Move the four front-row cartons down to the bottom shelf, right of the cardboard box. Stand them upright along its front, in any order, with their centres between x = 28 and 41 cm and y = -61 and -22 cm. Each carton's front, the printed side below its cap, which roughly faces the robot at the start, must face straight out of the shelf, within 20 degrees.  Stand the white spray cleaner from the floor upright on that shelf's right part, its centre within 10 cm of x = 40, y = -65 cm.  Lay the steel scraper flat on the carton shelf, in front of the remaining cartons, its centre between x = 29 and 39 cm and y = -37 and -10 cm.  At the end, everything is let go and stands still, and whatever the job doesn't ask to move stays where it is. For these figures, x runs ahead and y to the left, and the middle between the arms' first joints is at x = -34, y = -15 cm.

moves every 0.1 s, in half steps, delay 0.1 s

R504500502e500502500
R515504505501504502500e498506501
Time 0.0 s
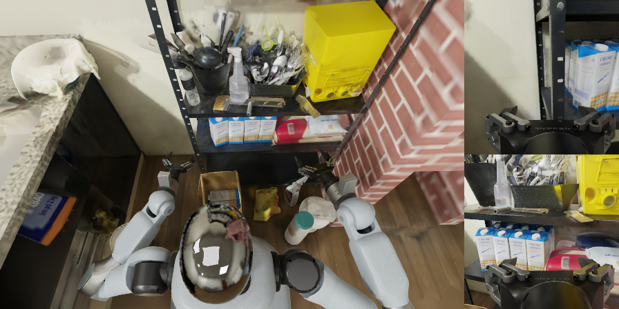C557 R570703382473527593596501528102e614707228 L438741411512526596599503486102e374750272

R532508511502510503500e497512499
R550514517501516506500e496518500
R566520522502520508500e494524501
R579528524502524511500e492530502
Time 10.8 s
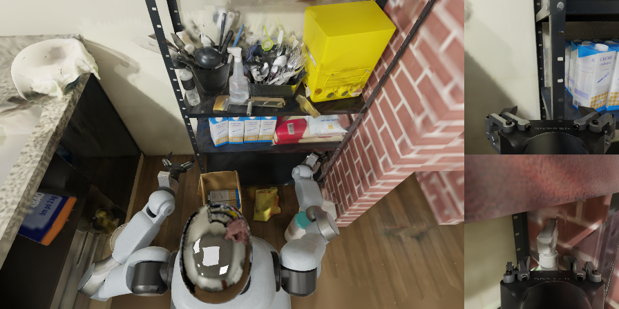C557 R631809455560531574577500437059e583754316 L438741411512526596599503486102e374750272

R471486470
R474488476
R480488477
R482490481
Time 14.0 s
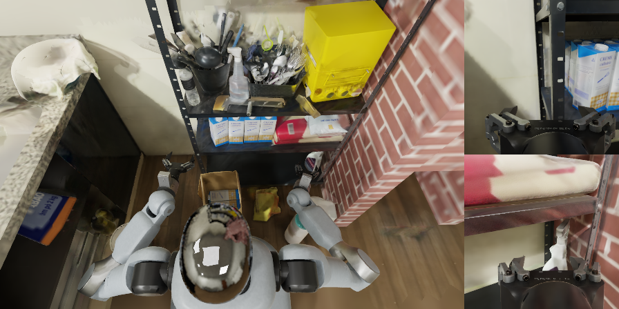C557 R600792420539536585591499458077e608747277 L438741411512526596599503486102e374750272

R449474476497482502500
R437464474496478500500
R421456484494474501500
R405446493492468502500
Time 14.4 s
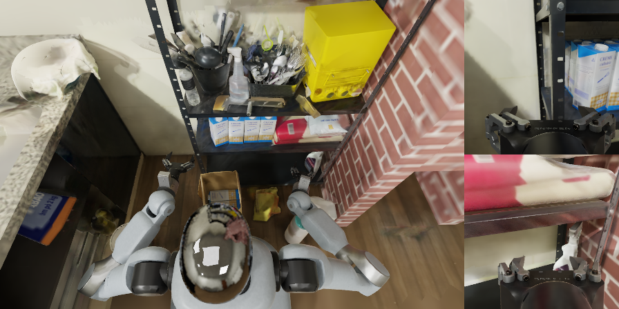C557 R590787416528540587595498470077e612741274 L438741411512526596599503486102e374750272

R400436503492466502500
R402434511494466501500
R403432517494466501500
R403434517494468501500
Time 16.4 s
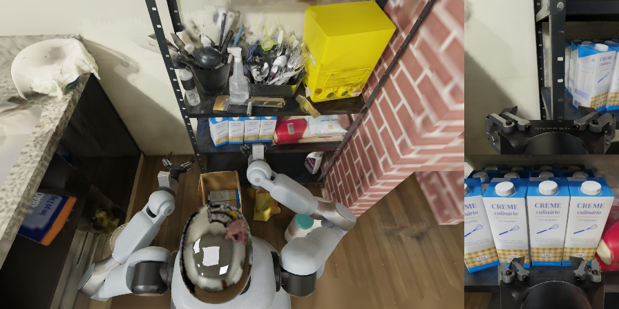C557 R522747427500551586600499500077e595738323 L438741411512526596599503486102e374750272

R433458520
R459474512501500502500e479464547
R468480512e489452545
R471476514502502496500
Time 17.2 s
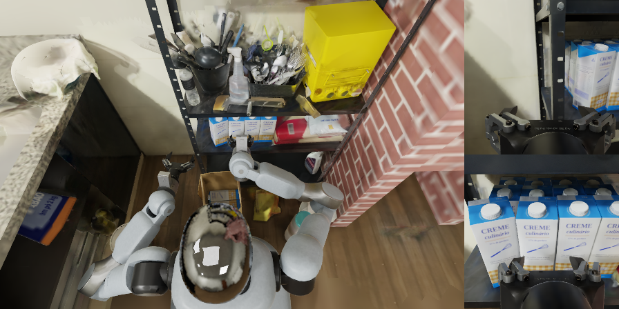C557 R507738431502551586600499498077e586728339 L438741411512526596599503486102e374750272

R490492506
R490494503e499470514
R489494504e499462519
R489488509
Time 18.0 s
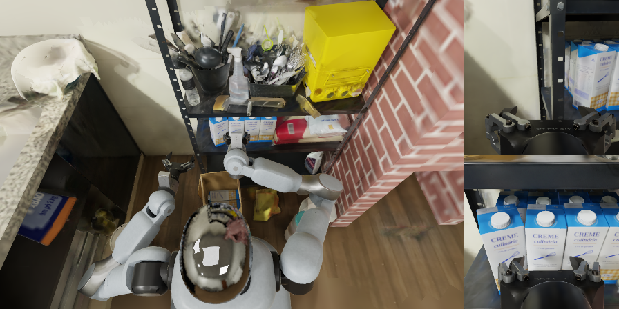C557 R502735432502551586600499498077e584720344 L438741411512526596599503486102e374750272

R502496503
hold
hold
hold
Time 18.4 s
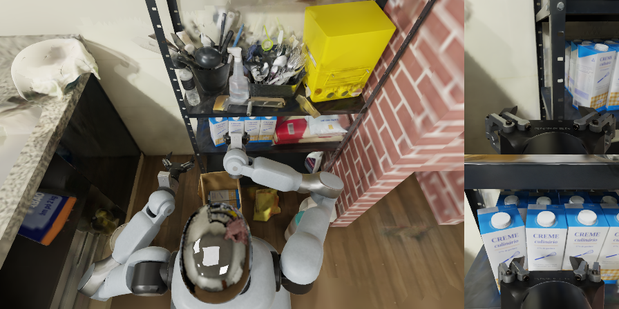C557 R502735432503550586600499498077e584717345 L438741411512526596599503486102e374750272

hold
R498504513500504500500
R498506524498506501500
R499508538500506500500
R501506546500508500500e481476518
R501506546e487470517
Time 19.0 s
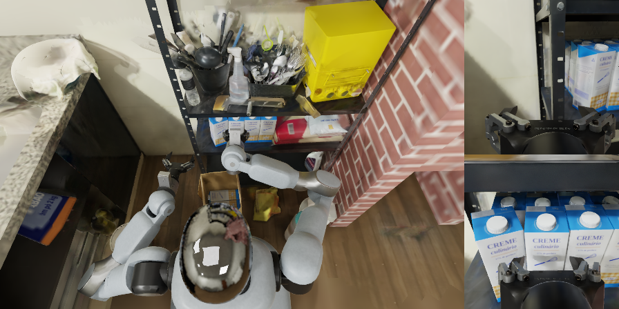C557 R502737438506551586600499494077e581717347 L438741411512526596599503486102e374750272

R502496543
R503498526
R502500520
R500500521
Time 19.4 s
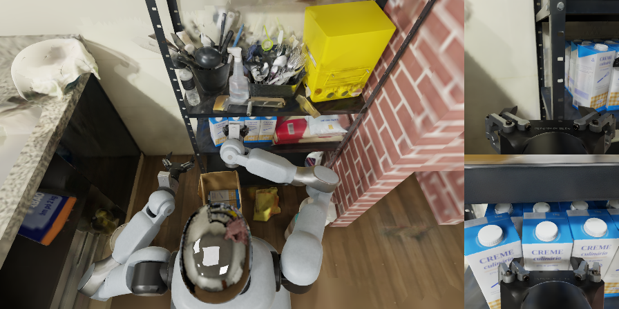C557 R503737445507551586600499492077e579712349 L438741411512526596599503486102e374750272

R503500517e500476507
R502500508502500499460e503478505
R502498503501500497460
R501500502499500498460
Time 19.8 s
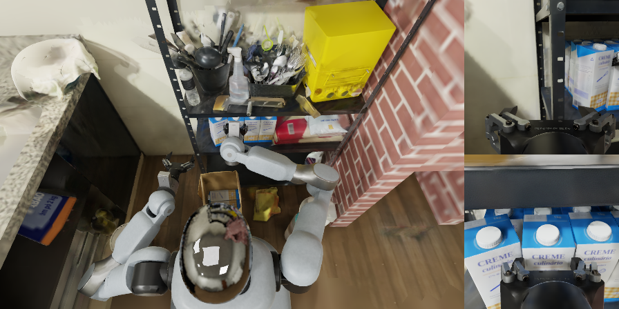C557 R502737447507551586600499493070e579710350 L438741411512526596599503486102e374750272

R501500502500500500460
R503500501500500500460
R501500502500500500460
R501492502
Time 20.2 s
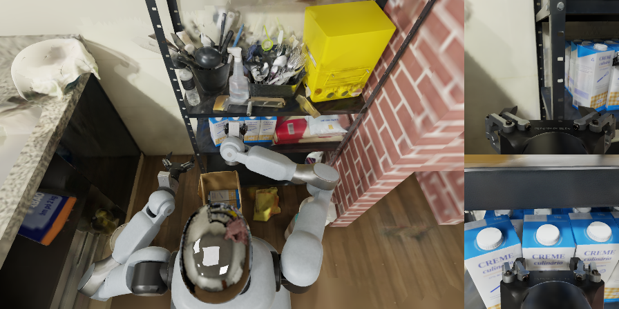C557 R502737447507551586600499493068e579710350 L438741411512526596599503486102e374750272

R501484502
R500478500
R500472500
R501472502e503474505
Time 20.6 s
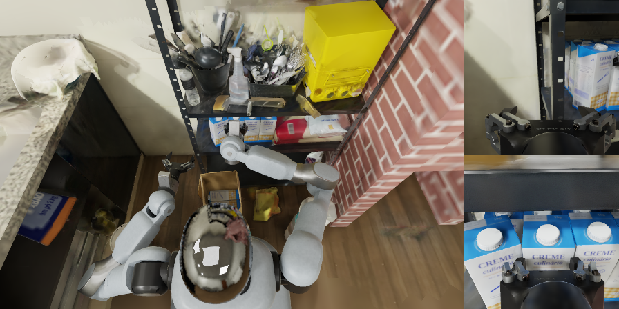C557 R503737447507553585600498493067e579709350 L438741411512526596599503486102e374750272

R500474504e502478503
R499476505
R498476504
R498476504
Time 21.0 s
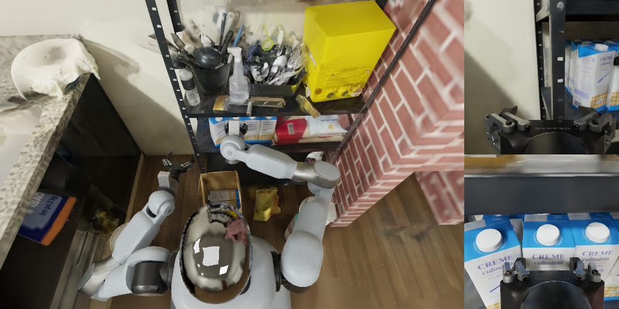C557 R503736447507553585600498493067e580707351 L438741411512526596599503486102e374750272

R498478504
R498480504
R498484504
R499488503
R499490503
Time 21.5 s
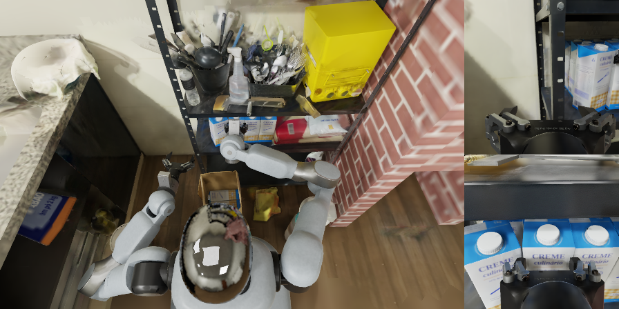C557 R503735447507552585600498493067e580707351 L438741411512526596599503486102e374750272

R498494501
hold
hold
hold
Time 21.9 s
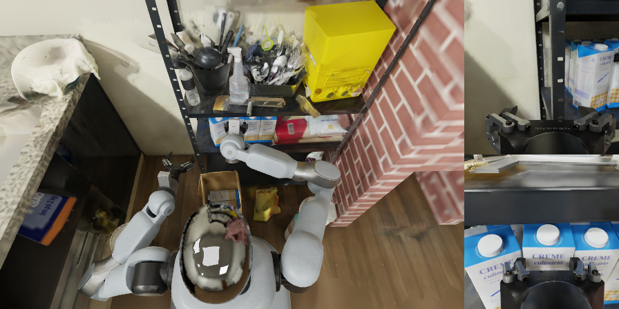C557 R503734447507552585600498493067e580706351 L438741411512526596599503486102e374750272

hold
R500498488
R501494474500496500490
R499492450500492500490
R499492431499490498490e540478481
R497496439497490499490e533472485
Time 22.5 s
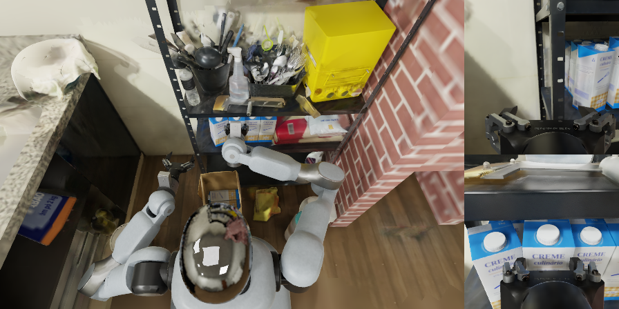C557 R503731439504551586600499496067e584705349 L438741411512526596599503486102e374750272

R497496439499488498490
R502496432499490498490
R500498428497490499490
R505508430497488499490e546476471
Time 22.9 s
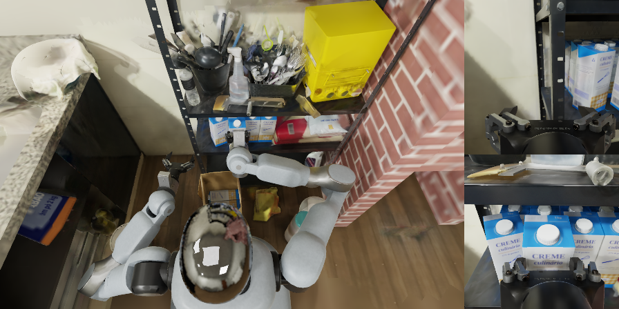C557 R503729427497551586600499504067e592702344 L438741411512526596599503486102e374750272

R518514432499486498490e557474460
R527520438498488497490
R537540456497494499490
R544556472
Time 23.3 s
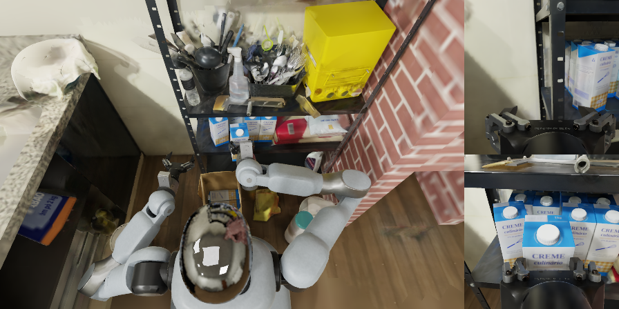C557 R507730416490550586599499512067e602699336 L438741411512526596599503486102e374750272

R550568478
R551570484e538504455
R549568492e537502453
R552568493
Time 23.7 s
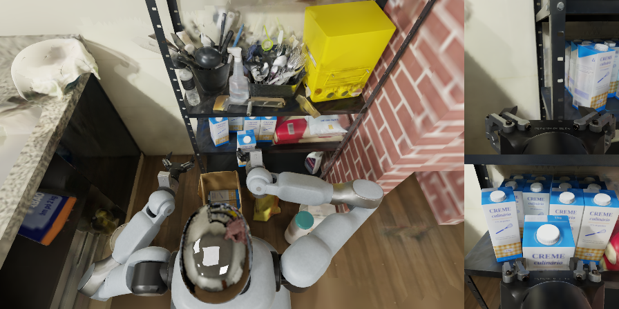C557 R515740414490550586599499512067e609701328 L438741411512526596599503486102e374750272

R554568494
R553572492
R552570493
R554570494
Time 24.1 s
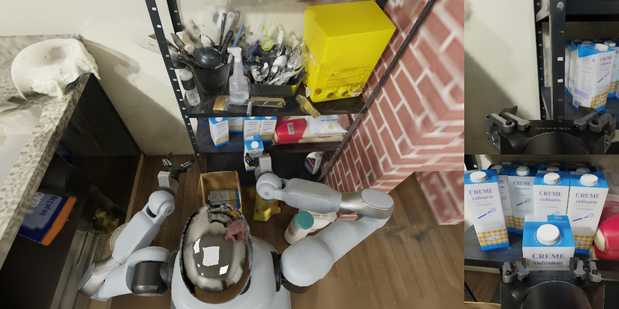C557 R526751414490550586599499512067e616702318 L438741411512526596599503486102e374750272

R555570496
R553570495
R554570494
R554570494
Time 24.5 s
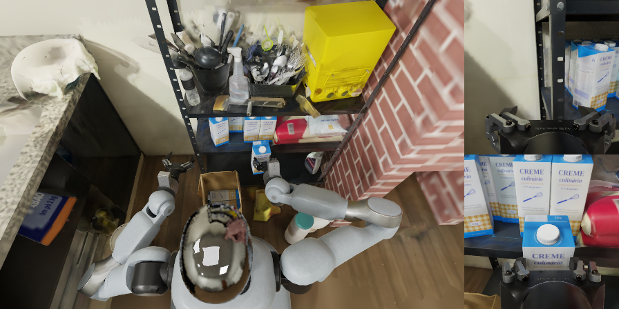C557 R535762414490550586599499512067e620703310 L438741411512526596599503486102e374750272

R556568493
R556570493
R556570493
R553568492
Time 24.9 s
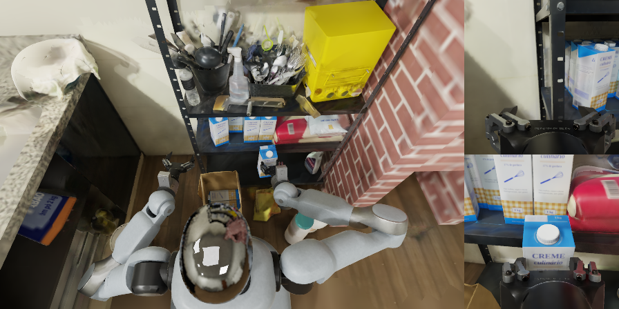C557 R545772414490550586599499513067e622703304 L438741411512526596599503486102e374750272

R555568491
R556568493497500499490
R555568491
R559568491
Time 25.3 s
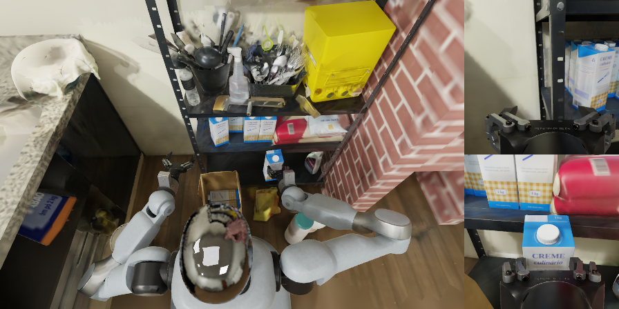C557 R553781414489550586599498514067e624703300 L438741411512526596599503486102e374750272

R558568492
R554566494
R556566497e500516488
R558566501e499518491
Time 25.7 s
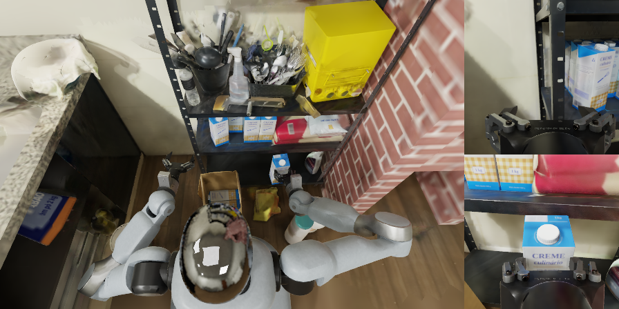C557 R563794414489551586599498514067e624705298 L438741411512526596599503486102e374750272

R558562504
R556558513
R552556521500506500490
R549556520500508500490
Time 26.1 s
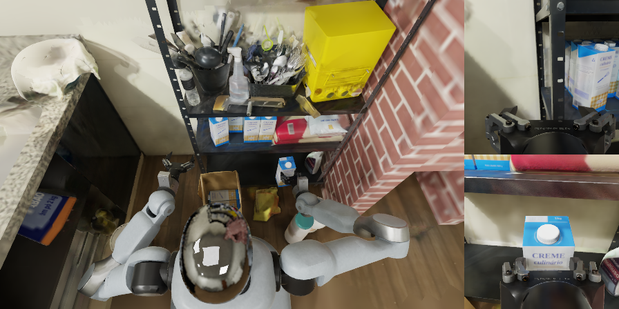C557 R573803418490550586599498513067e623708299 L438741411512526596599503486102e374750272

R551556524499510503490
R550556531499510503490
R550552534500508500490
R549548536500508500490
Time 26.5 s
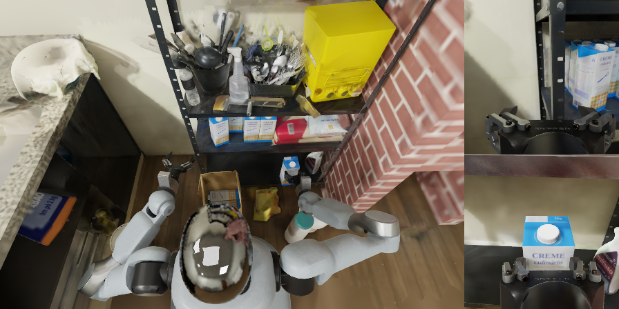C557 R580812423493550586600498509067e620713303 L438741411512526596599503486102e374750272

R551546540501510502490
R551542540503510501490
R553544539503510501490
R554546541503510501490
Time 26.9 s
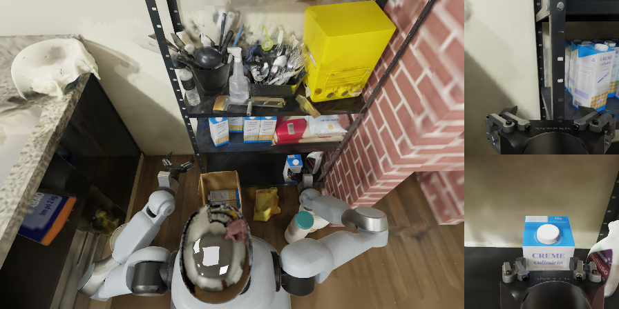C557 R588820432496549587600498505067e616719309 L438741411512526596599503486102e374750272

R553544539503510501490
R553544539503510501490
R553548539503510501490
R541532522500508500490
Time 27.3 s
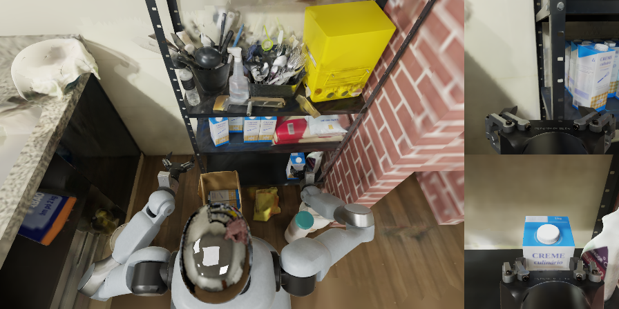C557 R595828441499547588600499502067e610726315 L438741411512526596599503486102e374750272

R529528511
R520532511e475532505
R517536509
R514534501
